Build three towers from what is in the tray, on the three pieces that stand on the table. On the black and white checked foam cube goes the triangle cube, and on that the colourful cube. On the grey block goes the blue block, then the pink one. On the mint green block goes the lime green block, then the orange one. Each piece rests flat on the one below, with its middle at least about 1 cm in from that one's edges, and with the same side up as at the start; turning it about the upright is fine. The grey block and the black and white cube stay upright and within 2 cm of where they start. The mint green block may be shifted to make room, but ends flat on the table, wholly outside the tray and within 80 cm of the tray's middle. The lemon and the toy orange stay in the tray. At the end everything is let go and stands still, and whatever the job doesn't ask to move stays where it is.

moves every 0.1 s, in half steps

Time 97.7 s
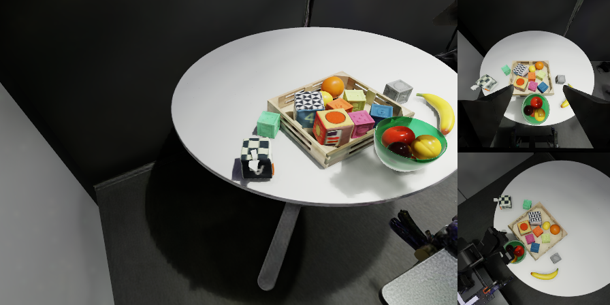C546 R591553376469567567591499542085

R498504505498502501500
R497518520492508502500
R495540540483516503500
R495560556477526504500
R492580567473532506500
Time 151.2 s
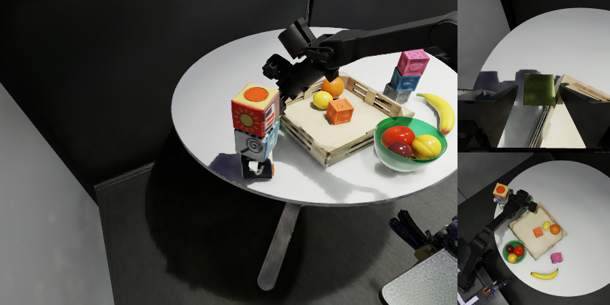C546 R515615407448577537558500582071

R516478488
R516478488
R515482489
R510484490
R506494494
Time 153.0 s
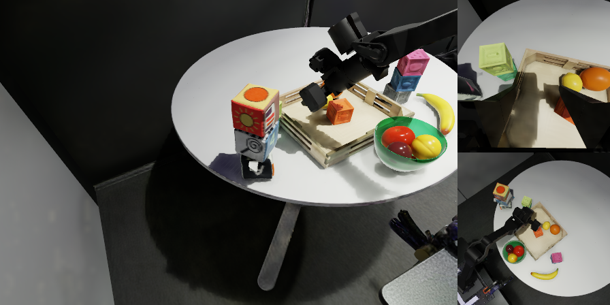C546 R548616410460578549577500564071

R620528496500530500500
R610524488500528500500
R592522484500524500500
R572516485500520500500
R542510490500512500500
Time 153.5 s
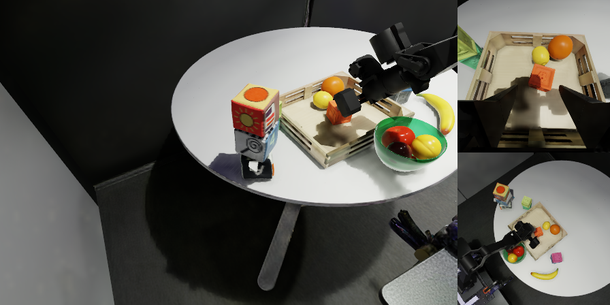C546 R571621408471577556589500546071

R516502496
hold
hold
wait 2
R497502499498514501500
R493504499499530503500
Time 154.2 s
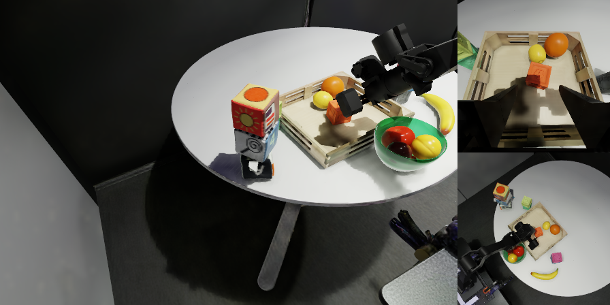C546 R572621407475577558592500540071

R491502500499538503500
R494504501498538501500
R496502505500522500500
R498506504500508500500
R500512512
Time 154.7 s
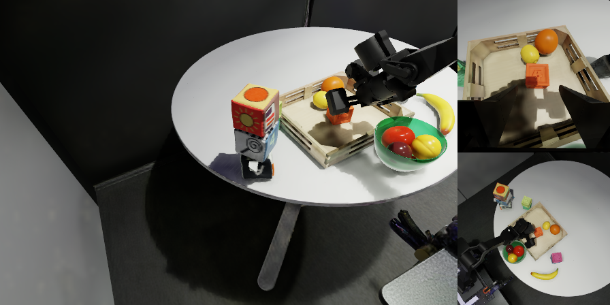C546 R571622408487577562598500520071

R496518518
R496522521
R496522521
R497516515
R497518515
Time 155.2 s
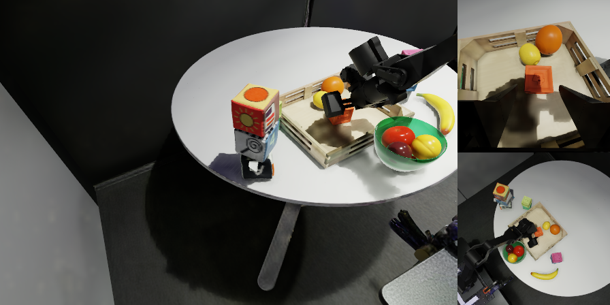C546 R570627412487577562598500520071

R498520517
R496522521
R496522521
R496516514
R495512512
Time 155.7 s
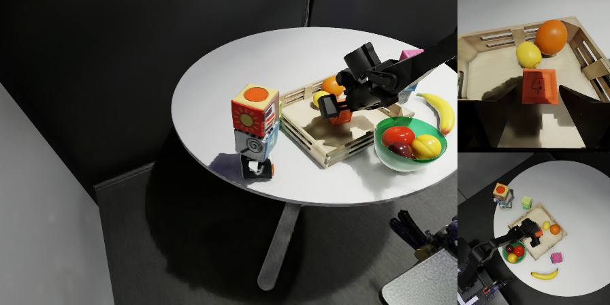C546 R569632416487577562598500520071

R500514512
R497510511
R499508507
R498502505501500502467
R501500502500500500467
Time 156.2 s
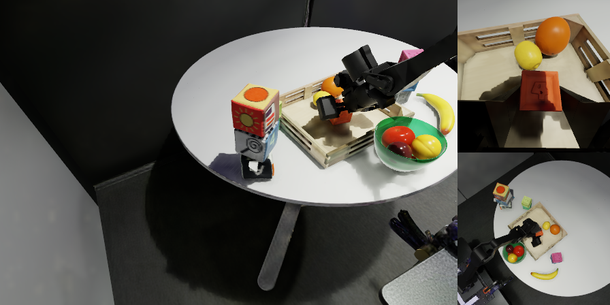C546 R569634418487577562598500520051

R500500500500500500480
R498500501502500499495
R500502500500500500495
R500500500500500500495
R500488500500500500505
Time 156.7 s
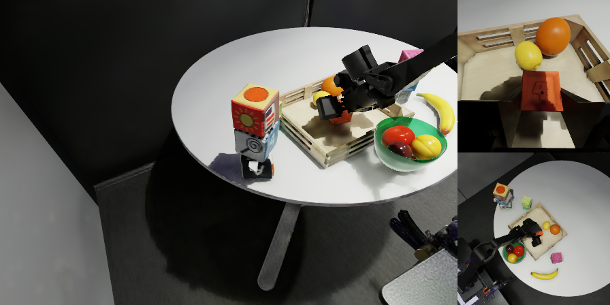C546 R569634418487577562598500520044

R499476498
R499470498
R496468500
R493468499
R493468499
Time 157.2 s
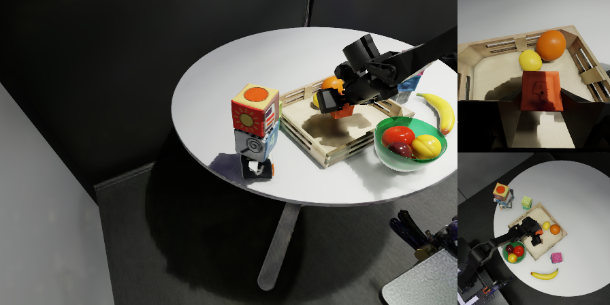C546 R568627417487578562598500521044

R490468499
R488470500
R488470500
R491480500
R497490502
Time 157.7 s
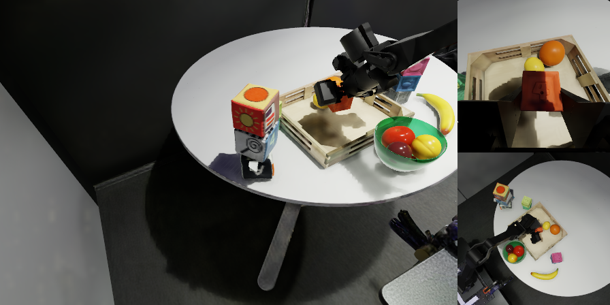C546 R565621417487577562598500521044

hold
hold
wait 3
R491496500500498500500
R471490502500490500500
R446474506500478500500
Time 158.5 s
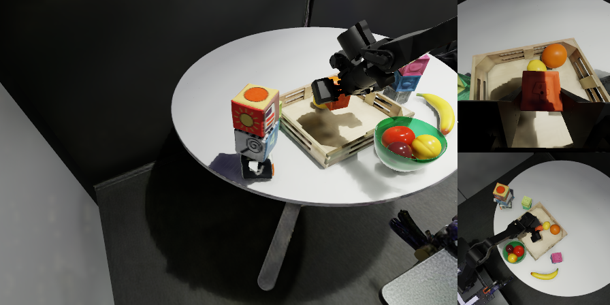C546 R562620418485577562597500524044

R419464502499468498500
R401454499498460497500
R388446490499454498500
R388438481500452500500
R386436470500450500500
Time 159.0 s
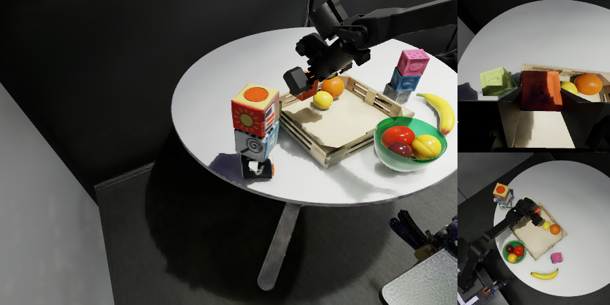C546 R536607416464578551582500558044

R397438464502452499500
R409442457503456501500
R428452458503462501500
R448462465503472501500
R469478478501484502500
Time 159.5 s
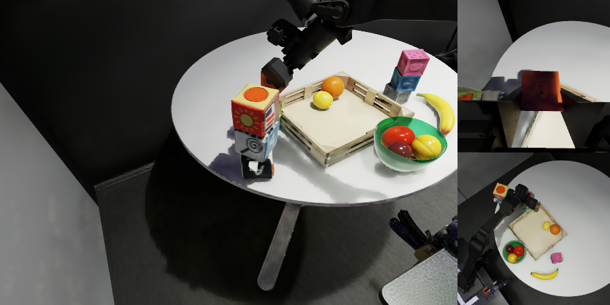C546 R517595407449577538559500581044

R488494491500494500500
hold
hold
hold
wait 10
R497512502
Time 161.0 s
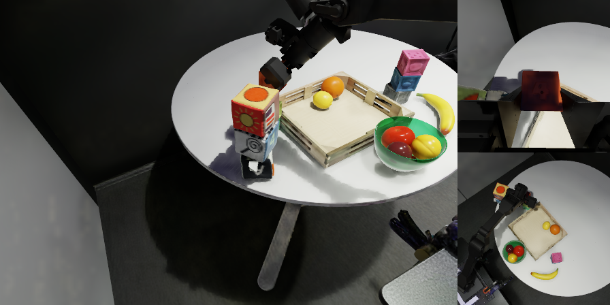C546 R516595407448577537558500581044

R498524504
R498518504
R498522504
R497524506
R495528507
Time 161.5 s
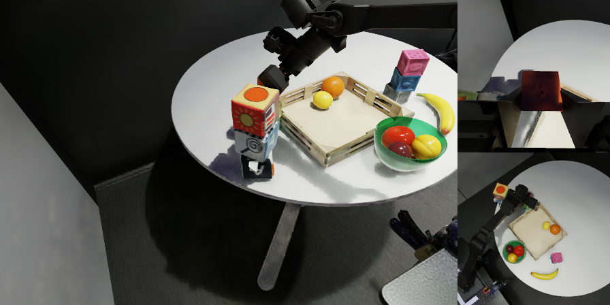C546 R515600408448577537558500581044

R497532506
R494530506
R494528506
R497526502
R501518502
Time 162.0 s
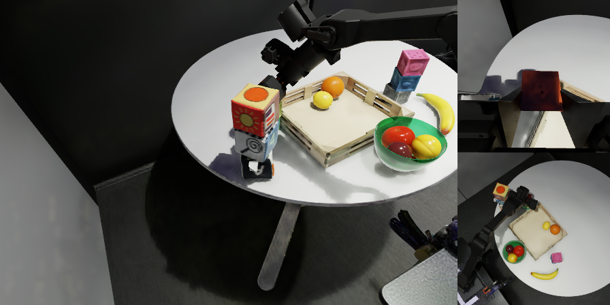C546 R514607409448577537558500581044

R500512500
R499510498
R499506498500498500528
R500504500500500500528
R503502501500500500518
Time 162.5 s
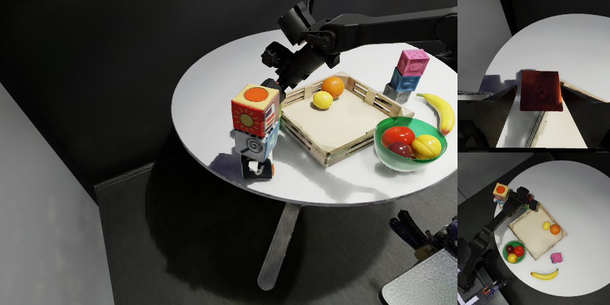C546 R514609409448577537558500582074

hold
hold
hold
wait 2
R506490494
R513482490
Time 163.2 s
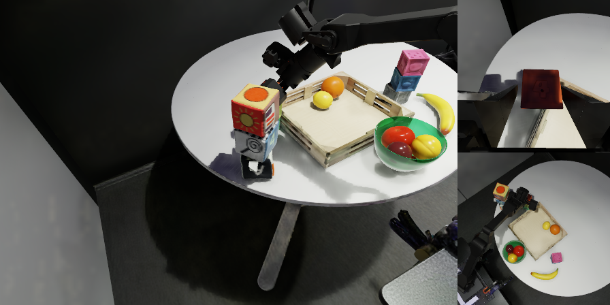C546 R515608408448577537558500582071

R515478489
R516478488
R516476488
R517476490
R515478489
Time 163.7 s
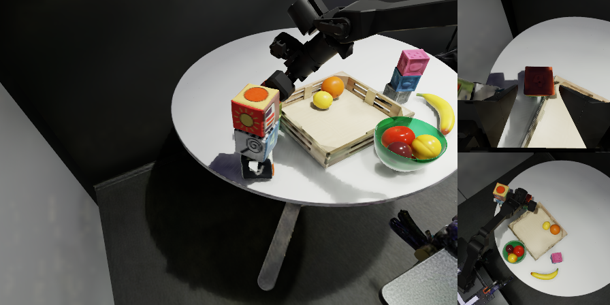C546 R519602405448577537558500582071

R509486492
R509490495
R510488494
R509492495
R503496501
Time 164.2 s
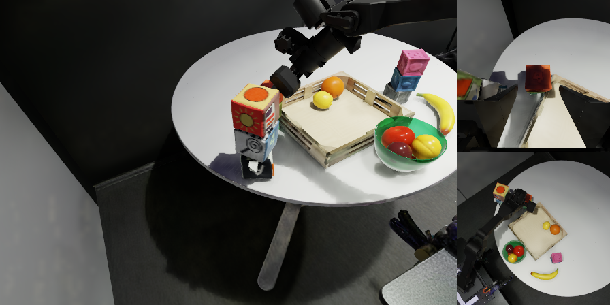C546 R521599404448577537558500582071

hold
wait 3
R512490500
R540470502503500505500
R572454501507500508500
R591448494508500509500
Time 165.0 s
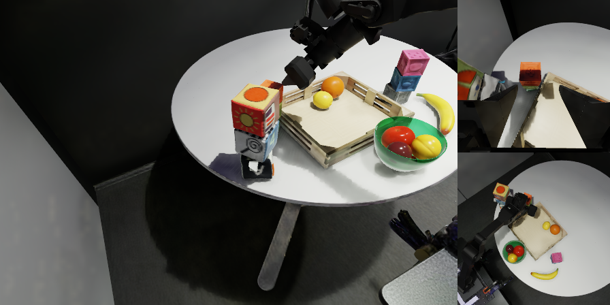C546 R531592405445574539558500581071

R585452488508500509500
R558470488506500506500
R525488495
R505498497
hold
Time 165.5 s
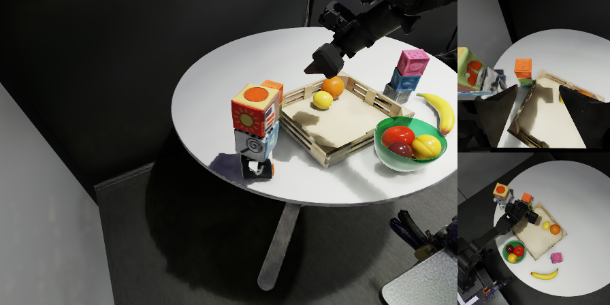C546 R541587403443571541558500581071

hold
hold
hold
hold
hold
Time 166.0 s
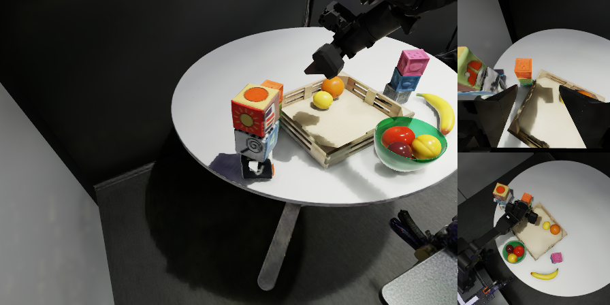C546 R541587403442571541558500581071

hold
hold
hold
hold
hold
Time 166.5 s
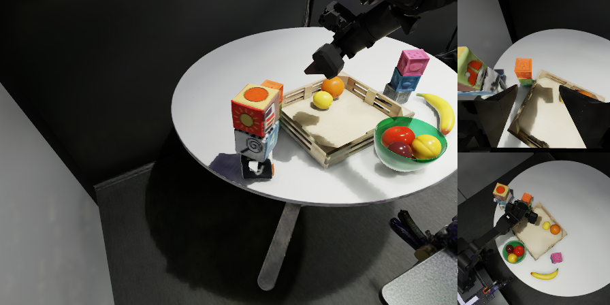C546 R541587403442571541558500581071

hold
hold
hold
hold
hold
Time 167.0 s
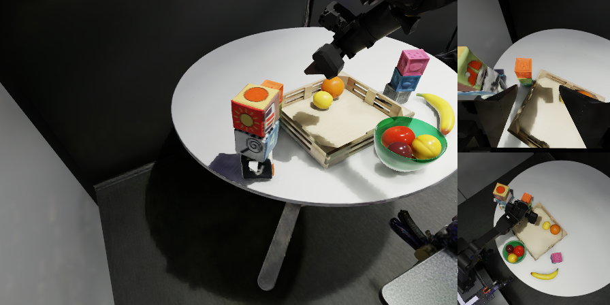C546 R541587403442571541558500581071

done
